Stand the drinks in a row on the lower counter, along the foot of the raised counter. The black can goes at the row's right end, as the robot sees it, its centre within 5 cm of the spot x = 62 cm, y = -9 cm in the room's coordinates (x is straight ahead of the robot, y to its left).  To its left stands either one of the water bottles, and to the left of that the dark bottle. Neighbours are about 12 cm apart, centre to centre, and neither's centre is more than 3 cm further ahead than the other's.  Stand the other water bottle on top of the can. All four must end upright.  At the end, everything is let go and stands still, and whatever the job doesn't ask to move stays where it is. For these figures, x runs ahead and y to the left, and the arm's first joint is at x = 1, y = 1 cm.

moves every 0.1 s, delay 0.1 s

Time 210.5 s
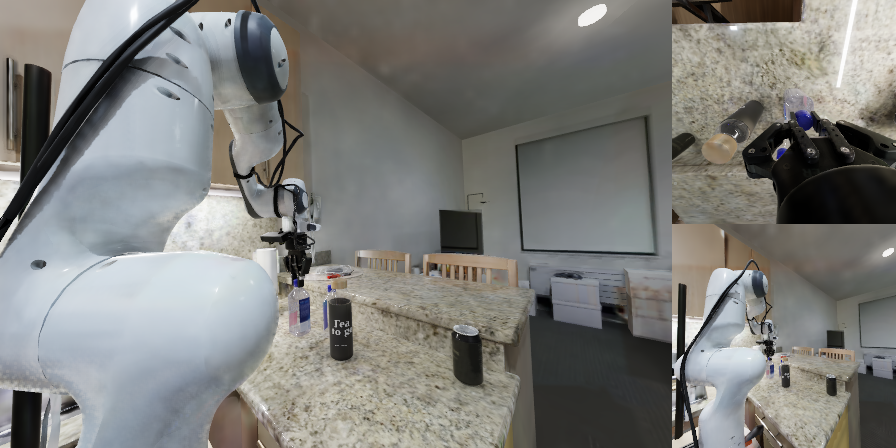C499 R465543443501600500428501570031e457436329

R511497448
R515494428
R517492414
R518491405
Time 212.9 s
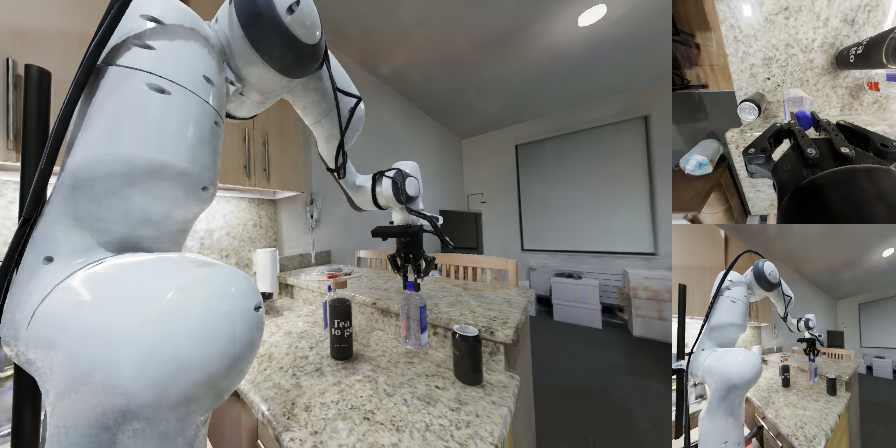C499 R552542413501600501429500570031e473438328

R511520505
R507518504
R505515503
R505512503
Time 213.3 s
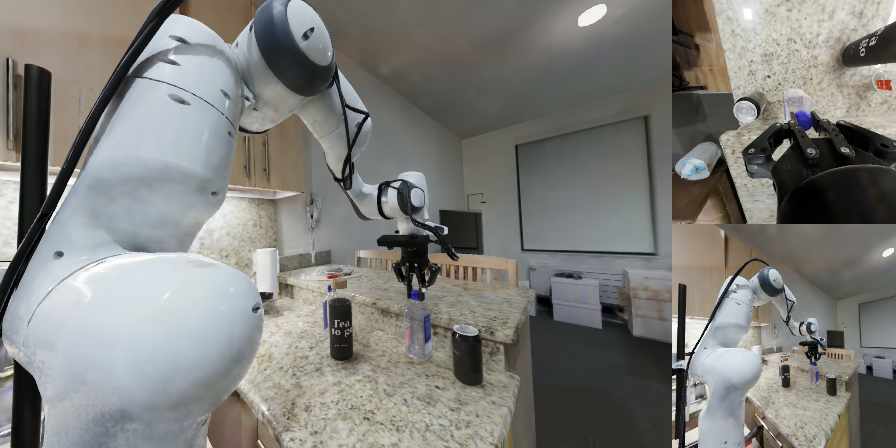C499 R554548414499600500429500570031e476441333

R505510502
R504509501
R503508501
R503505500
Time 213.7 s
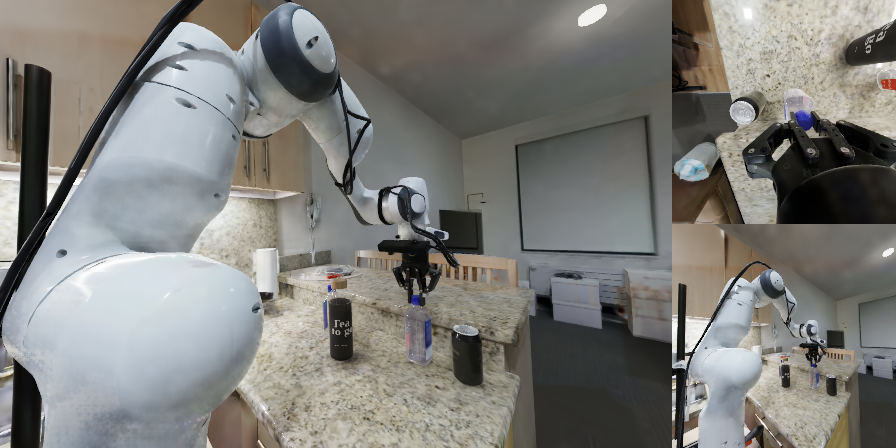C499 R555552414499600500429500570031e477442334

R503503500
R502503499500499499540
R502503499500499499540
R502503499500499499540
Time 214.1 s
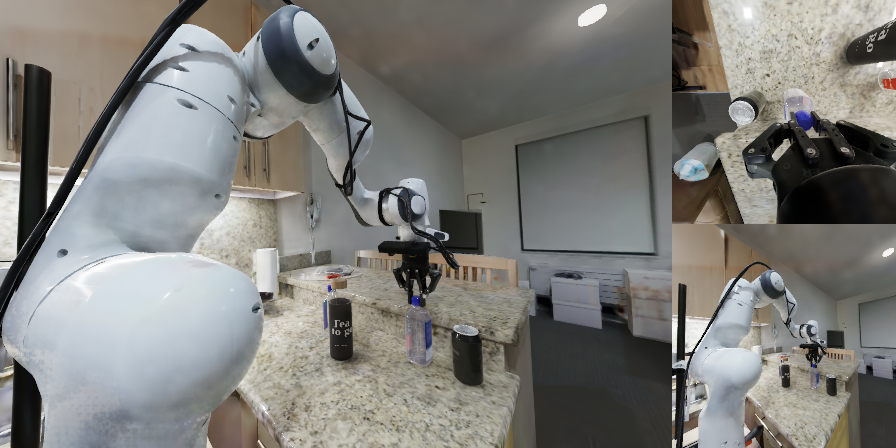C499 R555552415500600500429500570035e477442335

R501503498500499500540
R500503498499499500540
R500504498499500500531
R500504498499500500523
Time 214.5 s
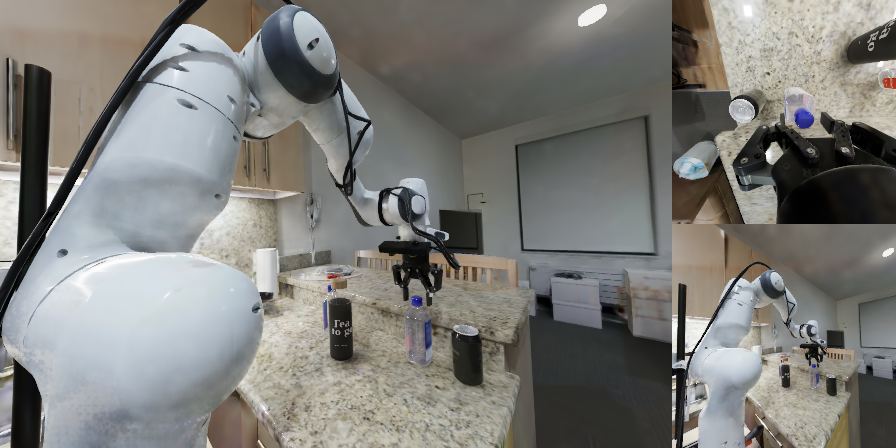C499 R556552415500600500428500570069e477442335

R499504498499500500514
R499503499500500500506
R499502500
hold
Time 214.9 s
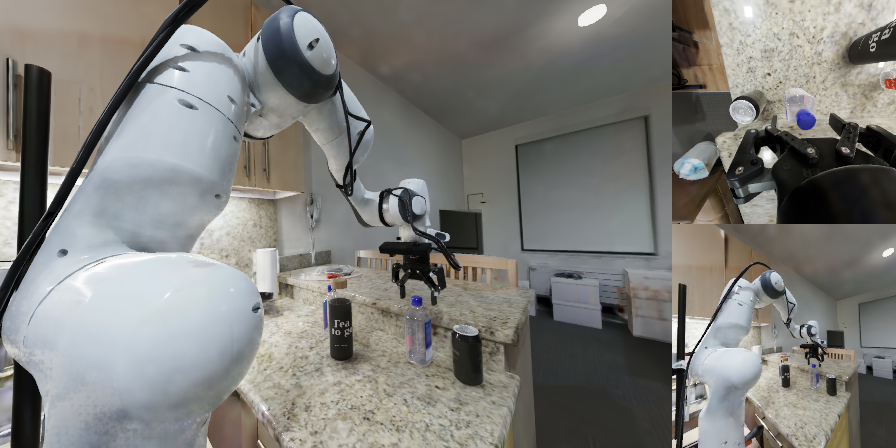C499 R556553414500600500428500570088e477442335

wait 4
R500492500
R500485500
R495471501
R491458502
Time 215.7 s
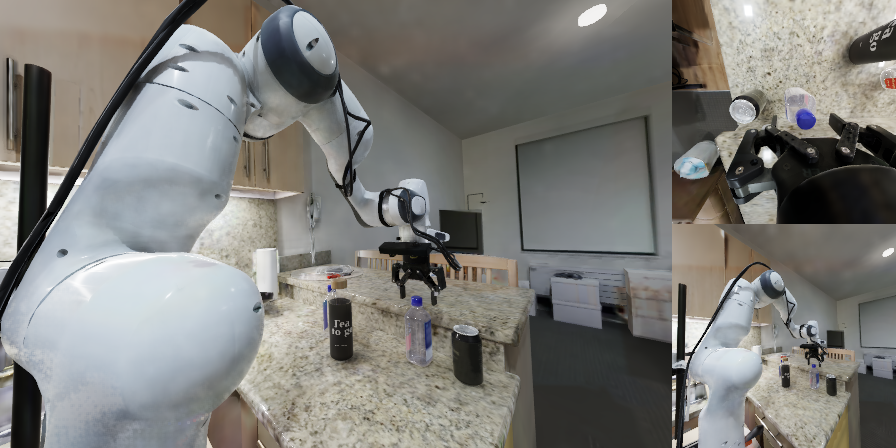C499 R556552415501600500428500570088e477442334

R472451504
R455449505
R438454506
R427461506497501500500
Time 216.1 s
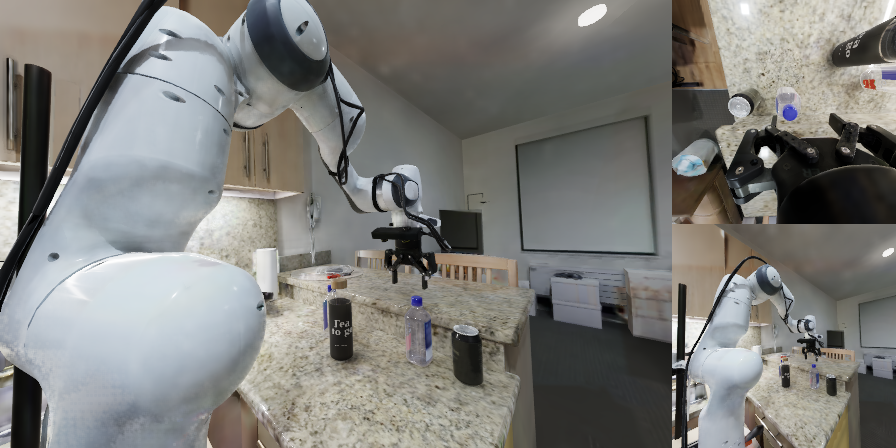C499 R549540418500600503428498569088e473439330

R421467504497501499500
R420471502496501499500
R422472500497502498500
R424473500497502498500
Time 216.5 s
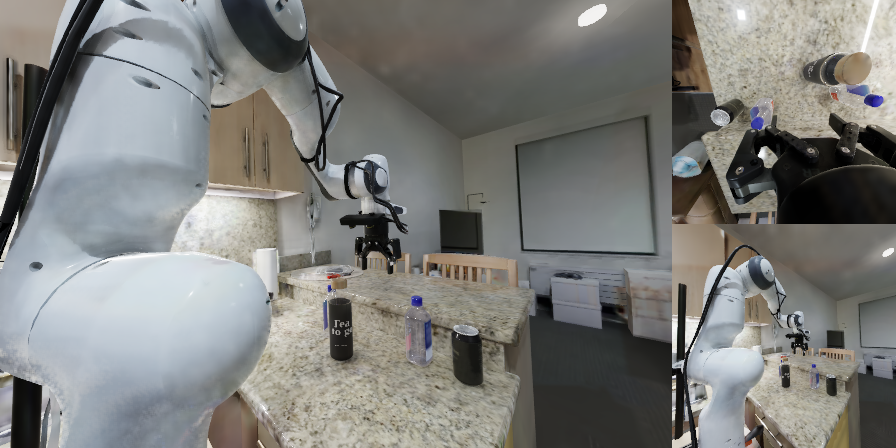C499 R526531424498600503427497568088e466435323

R433478498497502498500
R442484497497502498500
R460495494497502497500
R475505492497502497500
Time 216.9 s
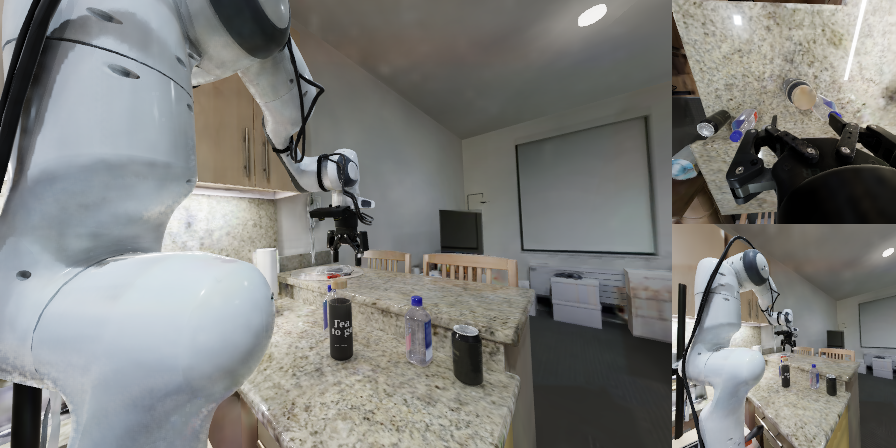C499 R504526428498600503427496568088e462433317

R490506490497502497500
R498504491497502497500
R503499493498502497500
R503497495499502496500
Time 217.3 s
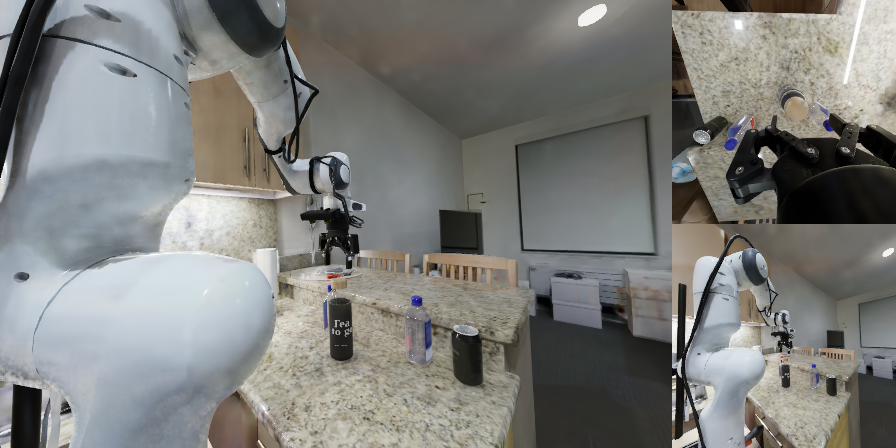C499 R499528427497600501427497568088e461433316

R504496495499502496500
R504496495499502496500
R502497496499501497500
R501497497
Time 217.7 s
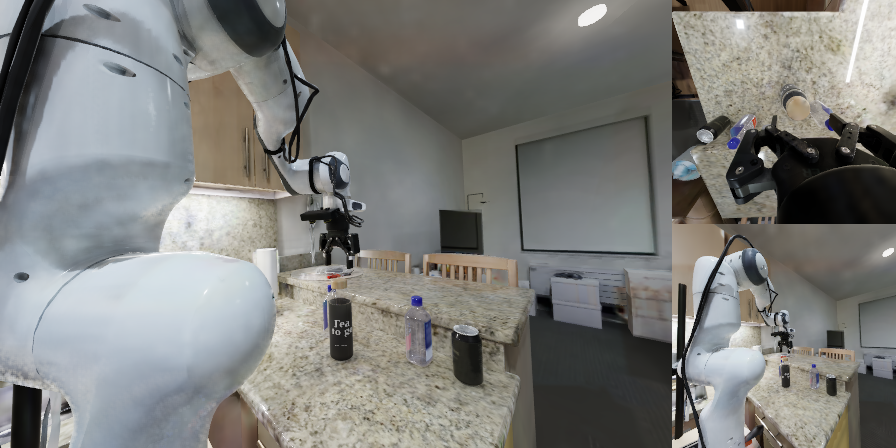C499 R500528426499600500428499569088e461433316

R500498497
R501499497
R501500498
hold
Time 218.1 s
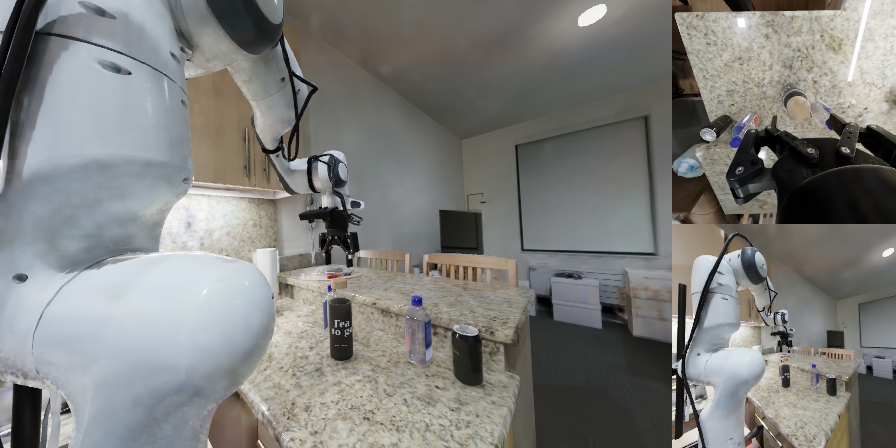C499 R500527426501600500428500570088e460432315

hold
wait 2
R499508500
R499515501
R499525501
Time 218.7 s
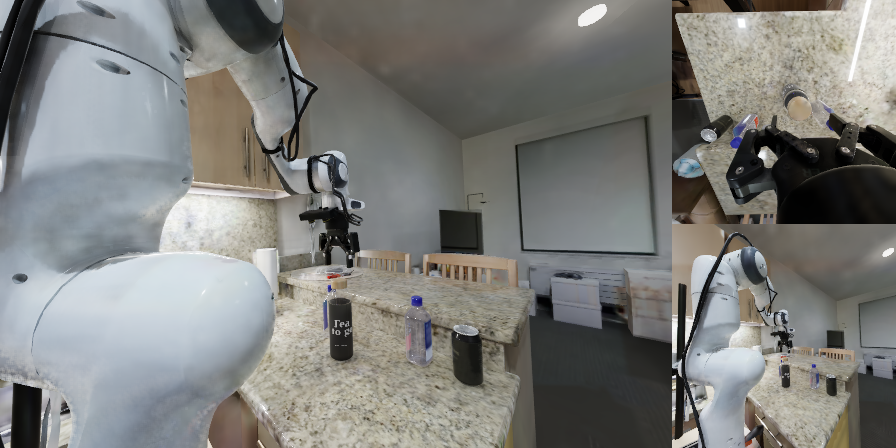C499 R500528425500600500428501570088e460432315

R500532504
R501532506
R501529506
R502522507
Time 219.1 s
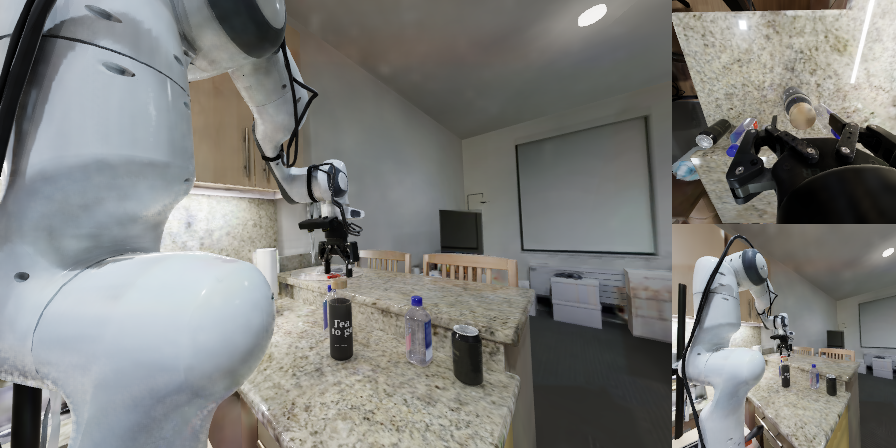C499 R499535424500600498428501569088e460433317

R502516507
R502511507
R502508507
R502506506502500500460
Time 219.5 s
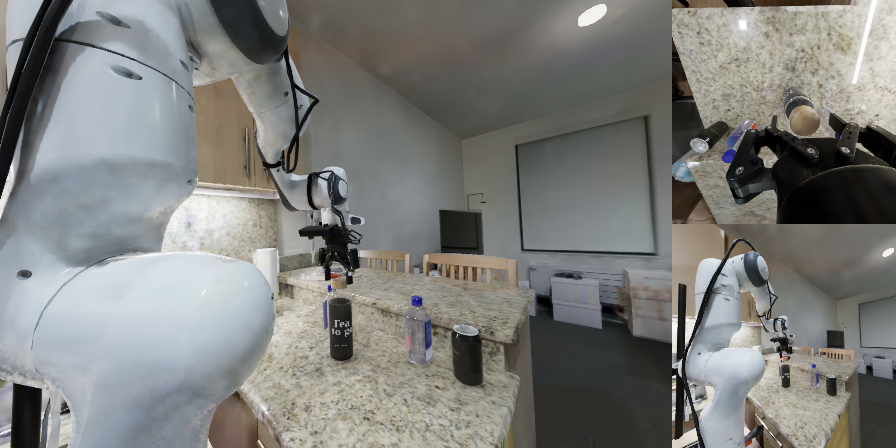C499 R499539424500600498428502569088e461433318

R502506506502500500460
R502505506502500500460
R501505506502500500460
R501504506502500500460
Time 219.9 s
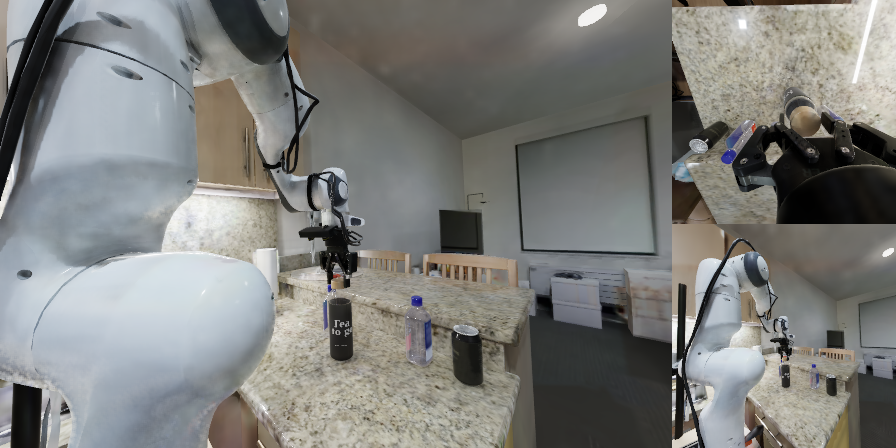C499 R499540424500600498428501569062e461433318

R501504506502500500460
R501504505501500501460
R501504505501500501460
R501493504501500501460
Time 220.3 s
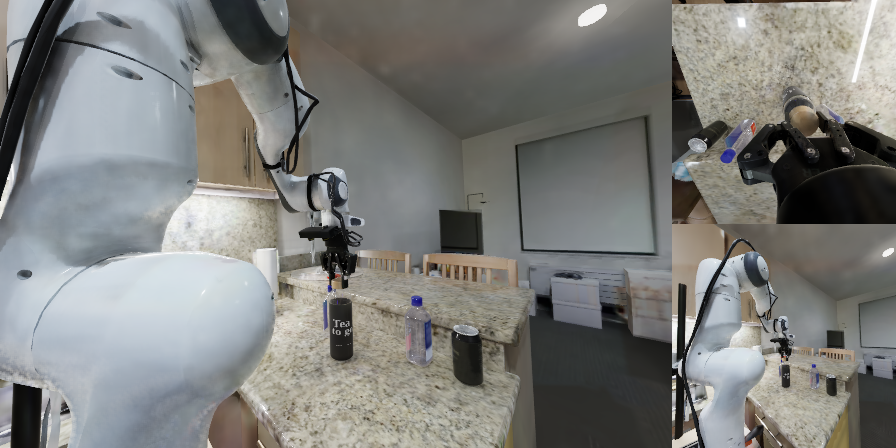C499 R499540425501600499428501569050e461433318

R500483504
R500473503
R500462503
R499464502
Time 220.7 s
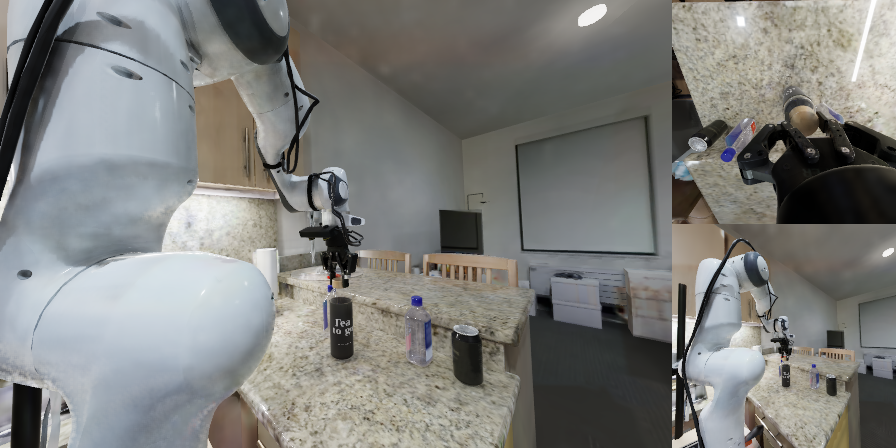C499 R500539426501600500428501570050e461433318

R498469500
R497476498
R496481497
R496482496
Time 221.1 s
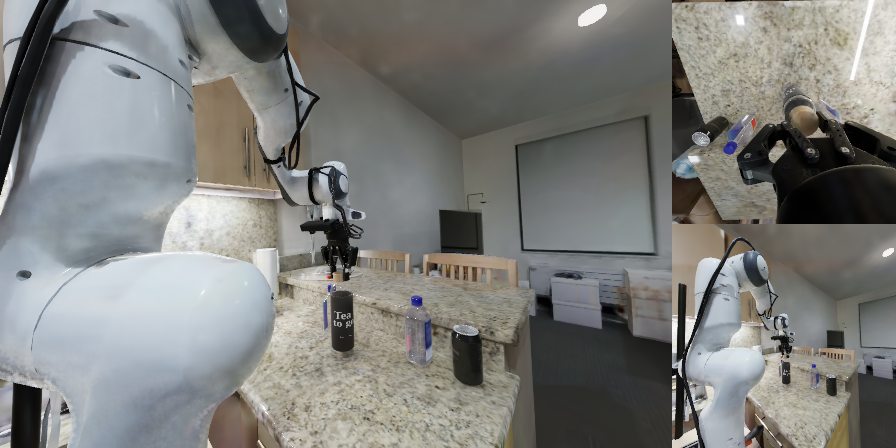C499 R501535427501600501428500570050e461433318

R496482496
R496483497
R497488498
R498494499
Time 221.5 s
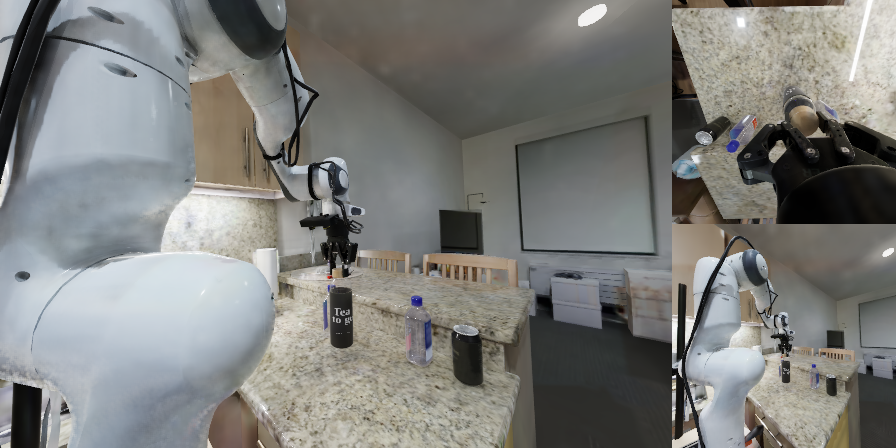C499 R500531426500600500428500570050e461433317

hold
R500503500
R500504500
R501503501
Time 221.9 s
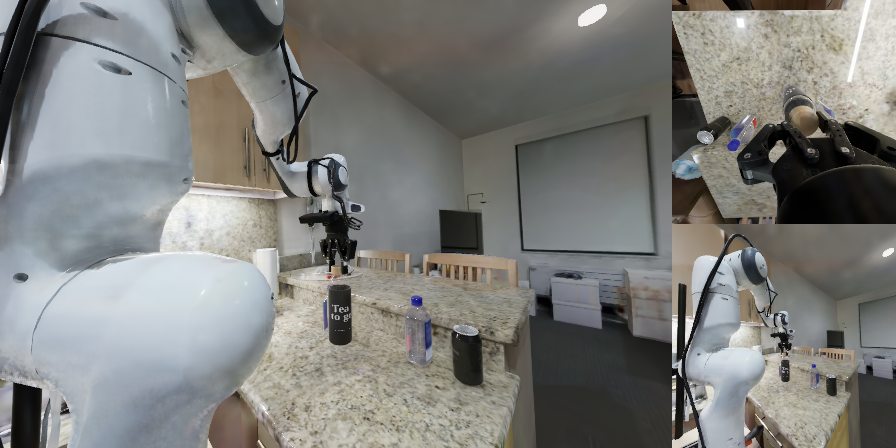C499 R499530426500600500428500569050e460432316

R501503501
R501503501
R501503501
R501502501
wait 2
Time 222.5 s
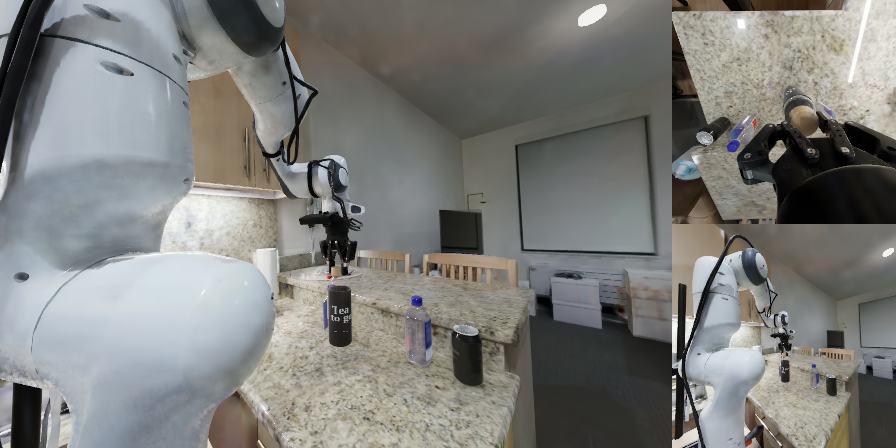C499 R499531426500600500428500569050e460433316

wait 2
R509498504
R517497507
R536495513
R552494518
R563494521
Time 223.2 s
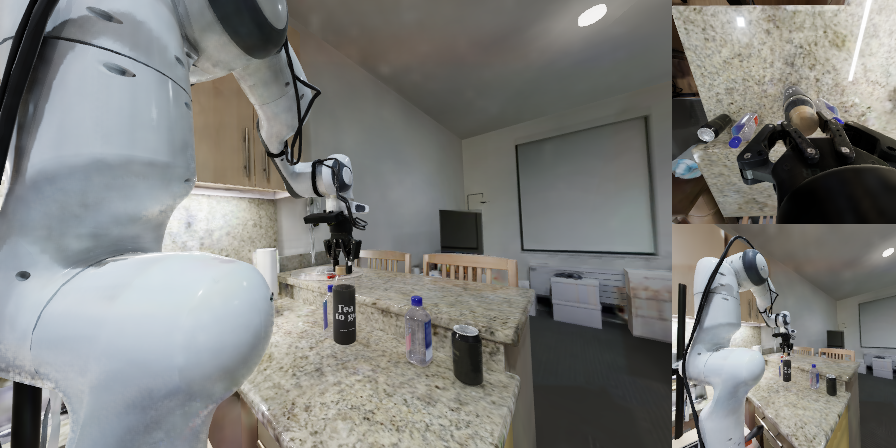C499 R505529427500600501428499569050e462433318

R567495523
R560500522
R552503522
R539511518
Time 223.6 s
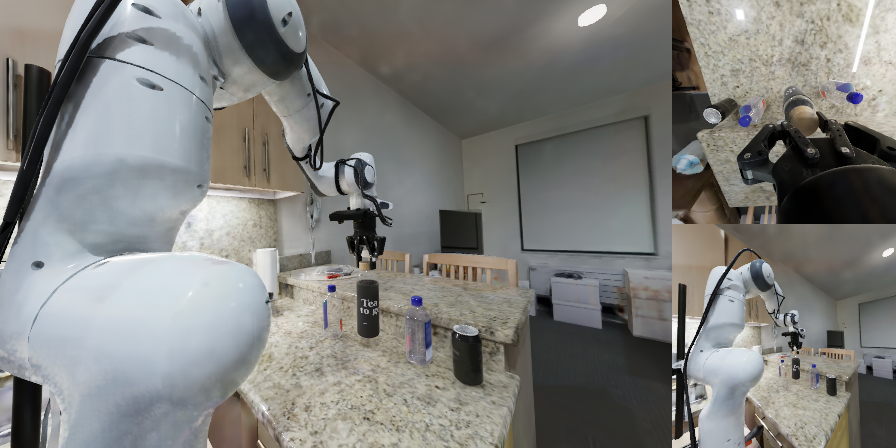C499 R524528432500600502428499570050e467436327

R529517515
R517521510
R509522507
R505519505
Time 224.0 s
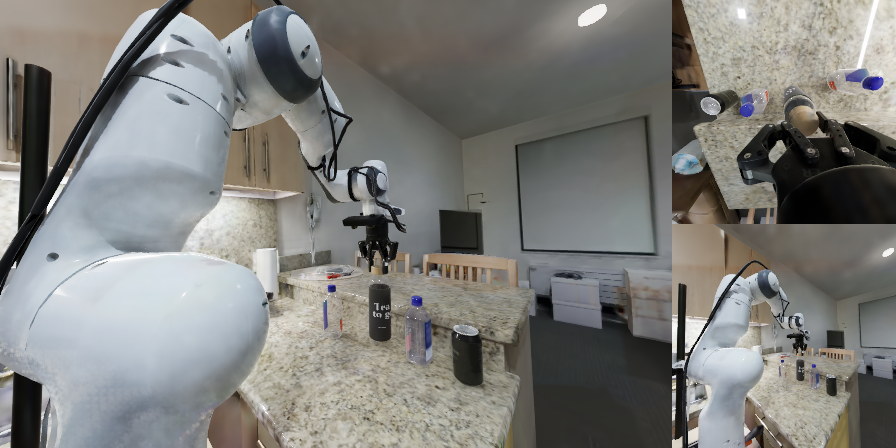C499 R532533435500600501428499569050e471440334

R503516505
R503513504
R502511502
R501510501
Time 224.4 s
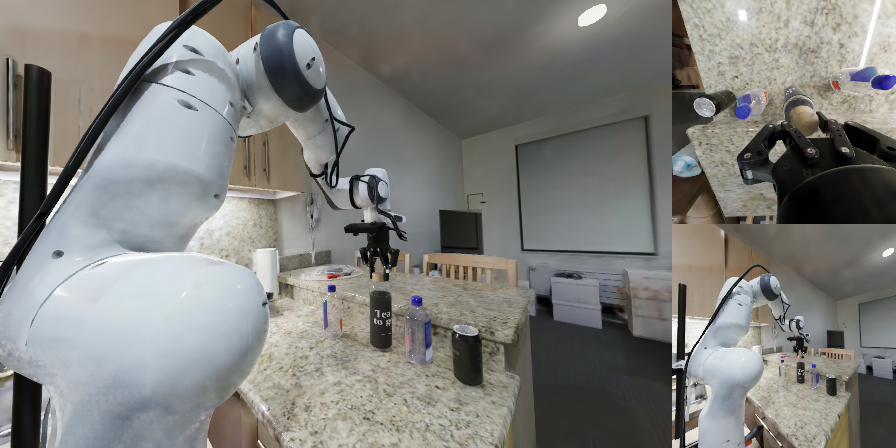C499 R533539436499600500428500569050e472441337

R501509500
R500507500
R500507499
R500507499500500499538
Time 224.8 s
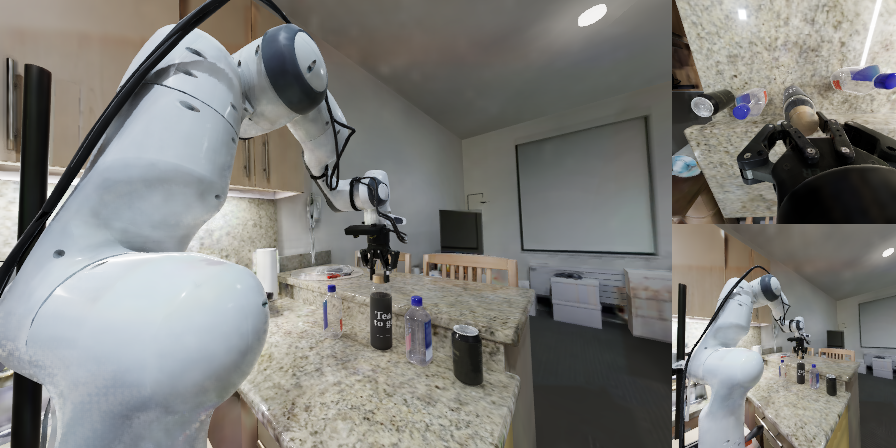C499 R533540436499600500428500569050e472442338

R500507499500500499538
R500507499500500499538
R500507499500500499531
R499507498499500500522
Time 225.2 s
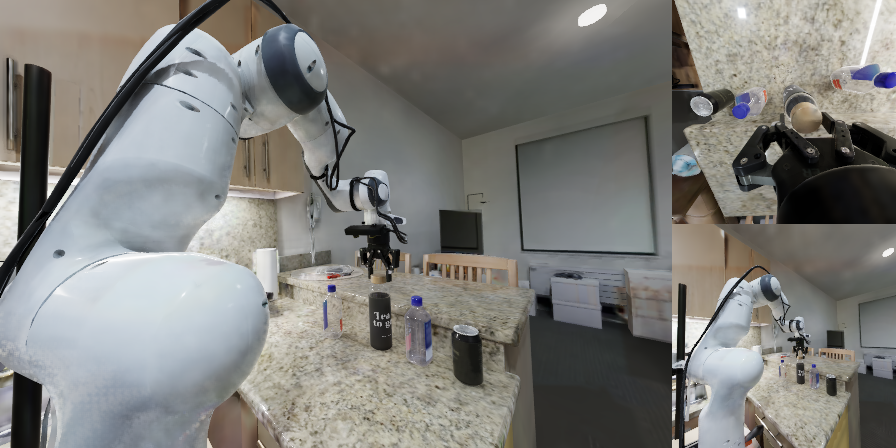C499 R533540437500600500428500569069e472442338

R499506498499500500513
R499504499499500500505
hold
hold
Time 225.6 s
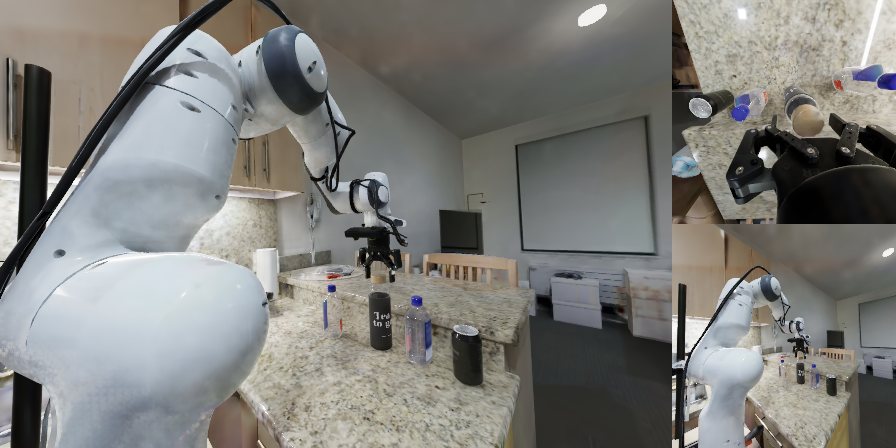C499 R533542436500600500428500569088e472442338

hold
hold
hold
hold
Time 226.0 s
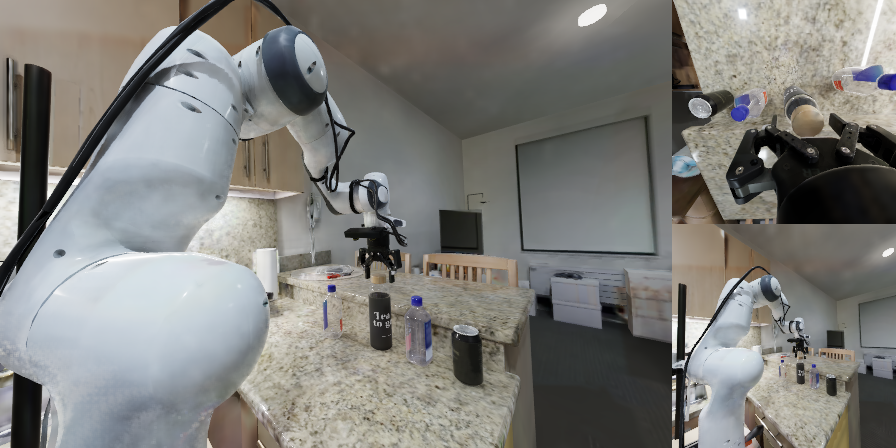C499 R533542436500600500428500569088e472442338

R501491500
R501483500
R498471501
R494460501
R478462507
R464467513
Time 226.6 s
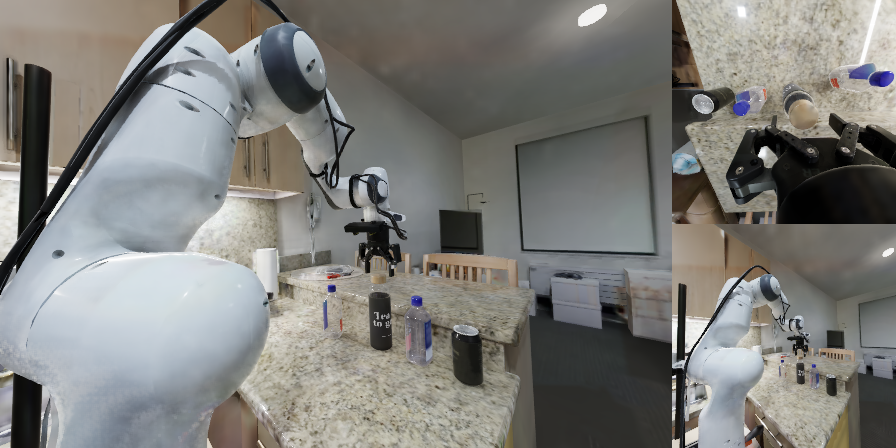C499 R533536438500600501428499569088e471441337

R446481521
R434493527
R429502530
R429507531497502499500
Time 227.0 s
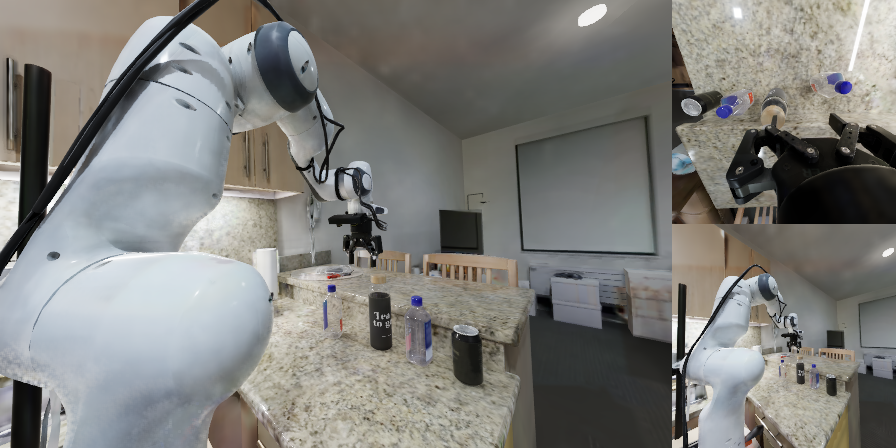C499 R517530446499600502427498568088e468440337

R438513528497502498500
R448519526498502498500
R468522520499502498500
R483523515
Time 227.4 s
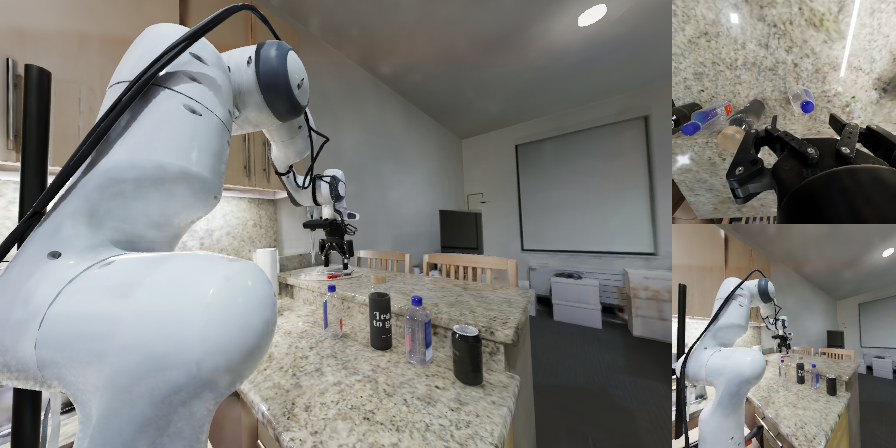C499 R495534454498600501427498568088e464441340

R497516508499502498500
R502508504
R503502502
R503498502
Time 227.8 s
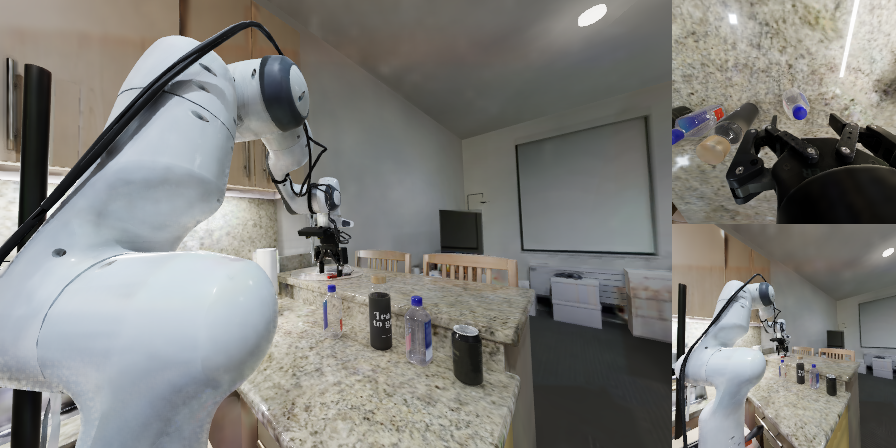C499 R492540456498600500427499569088e463443343

R503497502
R502498502
R501498501
hold
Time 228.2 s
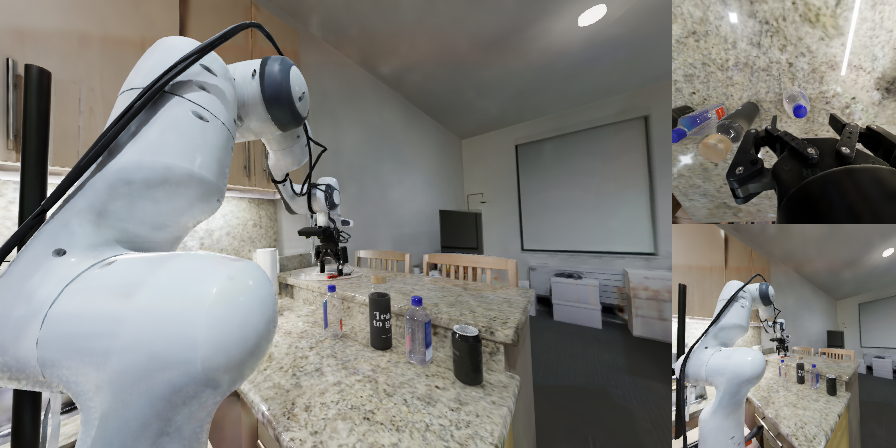C499 R493539456500600500428500569088e463443343

hold
hold
hold
hold
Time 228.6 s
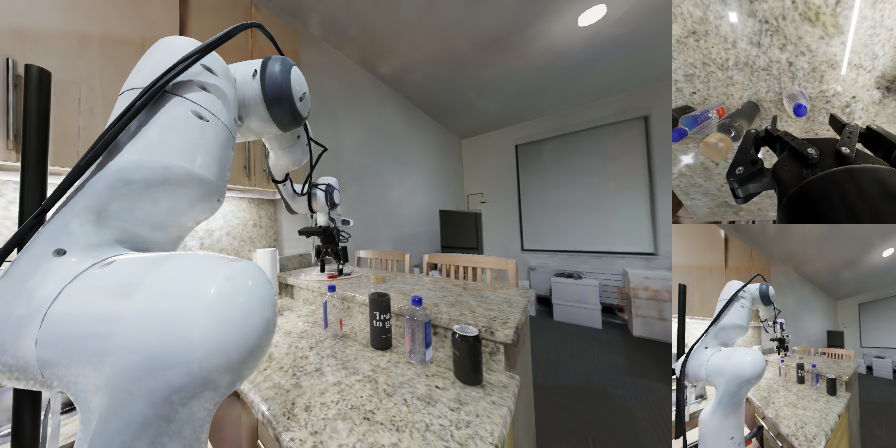C499 R493539456500600500428500570088e464443343

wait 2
R500508501
R500515503
R500524504
R500530505
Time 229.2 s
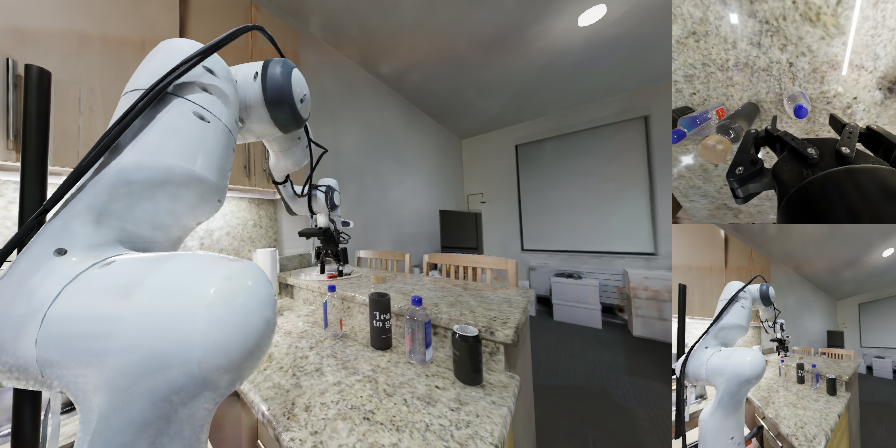C499 R493541456500600499428501570088e464444344

R500529505
R500526504
R500519502
R499514501
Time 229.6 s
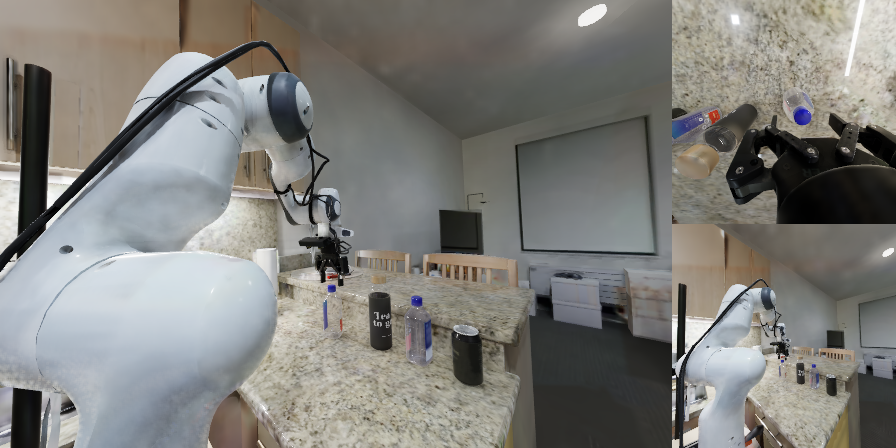C499 R493549457500600498428502570088e464446348

R499509500502500500460
R499506499502500500460
R499504499502500500460
R499504499503500500460
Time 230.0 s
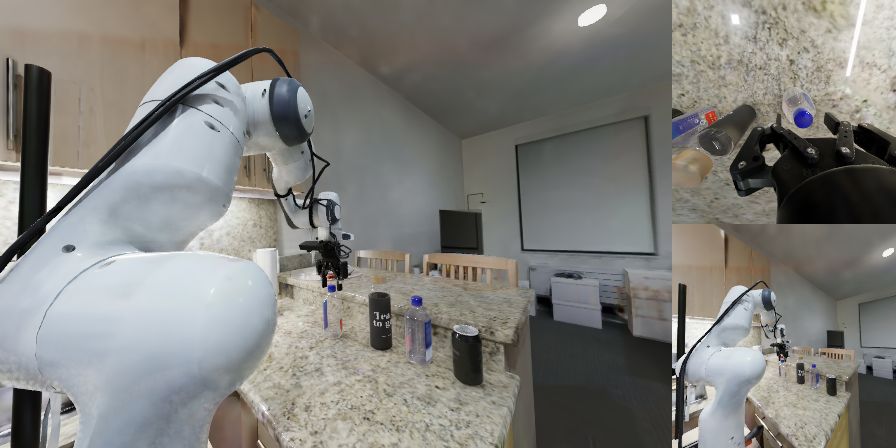C499 R493552458500600498428502570071e465447349

R499503499503500500460
R499503498502500500460
R499503498502500500460
R499502498502500500461
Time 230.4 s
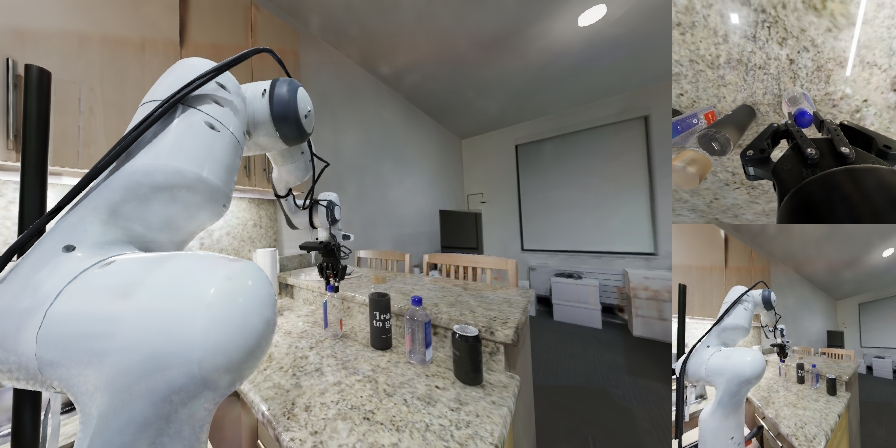C499 R493552458500600498428501570035e465447349

R499502498502500500469
R498502497501500500469
R498491497501500500469
R498481497
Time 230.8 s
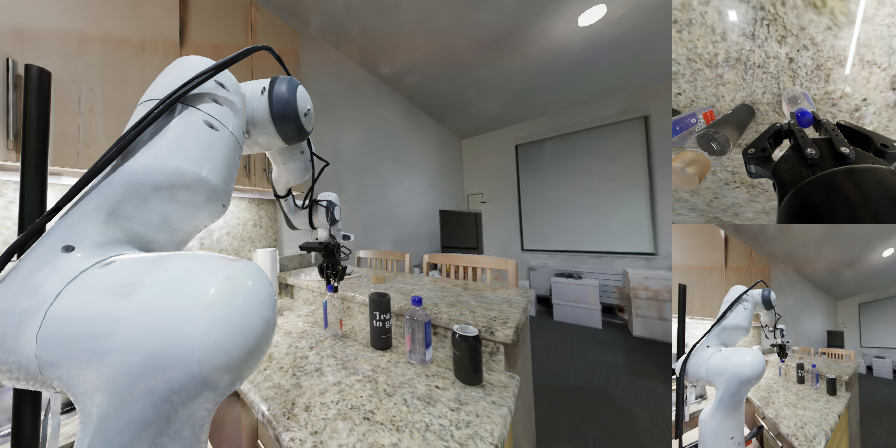C499 R493552458501600500428501570031e464447348

R499471498
R499462498
R499467497
R499475497
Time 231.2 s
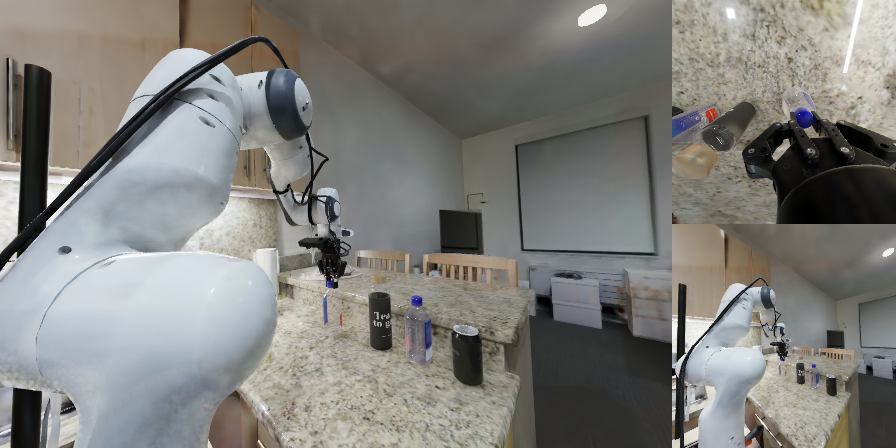C499 R493547458501600502428499570031e464445346

R499485498
R499491499
R500494499
R500494500
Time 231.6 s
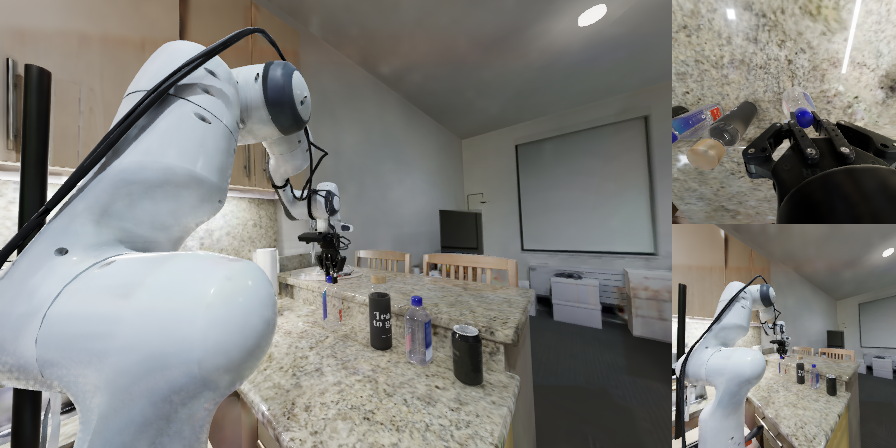C499 R493544457500600501428499570031e464444344

R500495502
R500497502
R501499502
R501501502
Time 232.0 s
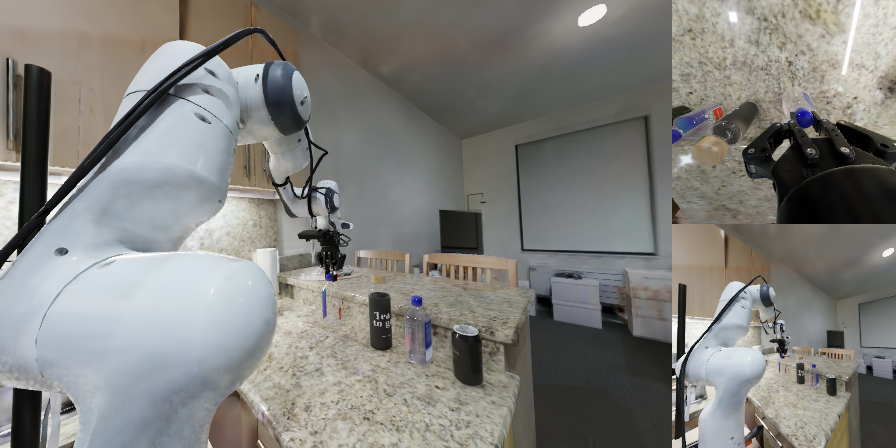C499 R493542457500600500428500570031e464444344

R500502501
R500503501
R500502501
R500502501
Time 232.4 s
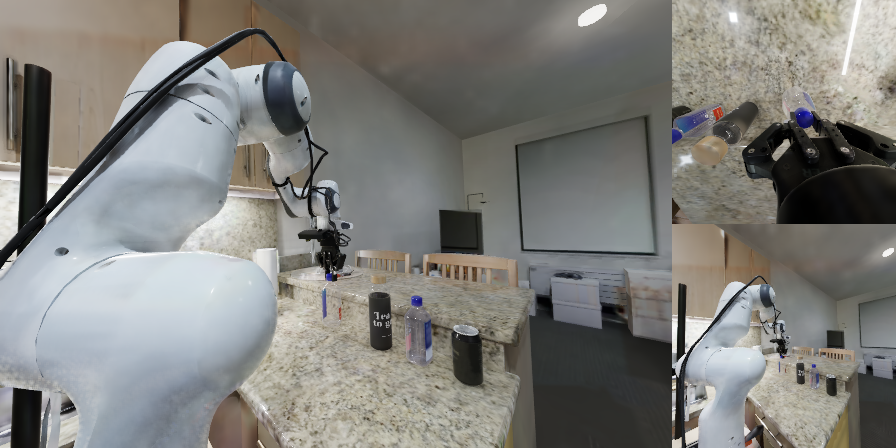C499 R493542457500600500428500570031e464444344

R501500501
hold
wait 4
R503498492
R506496485
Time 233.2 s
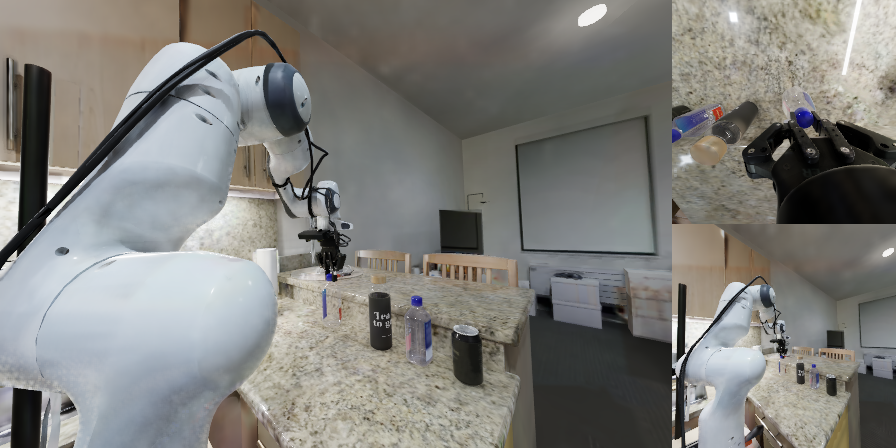C499 R493542457500600500428500570031e464444345

R511490468
R515485451
R519479431
R522474417
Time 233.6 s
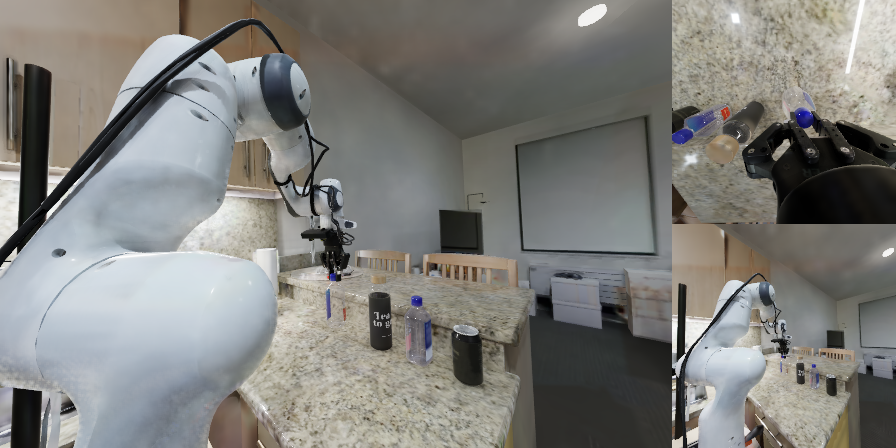C499 R497541452501600499429502571031e464442341

R523473408
R521473405501498502490
R519475404501498502490
R518476404501497501490
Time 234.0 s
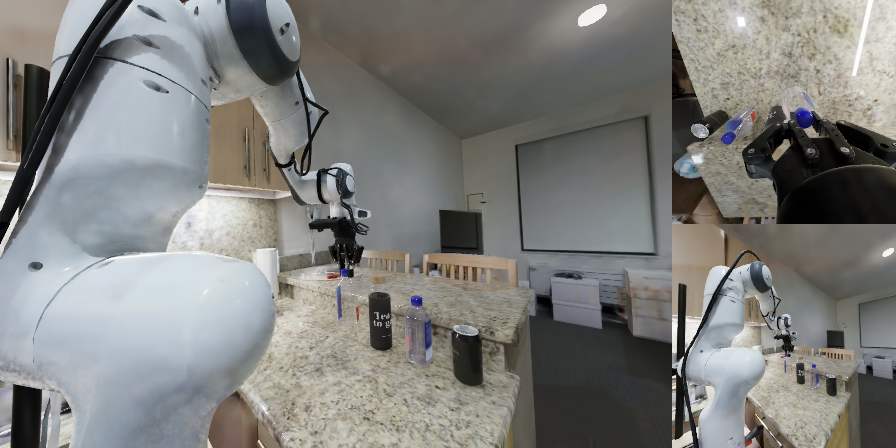C499 R507533431501600499430502571031e463435324

R518477406501497501490
R518477407502497501490
R523477412502497501490
R528477417502497501490
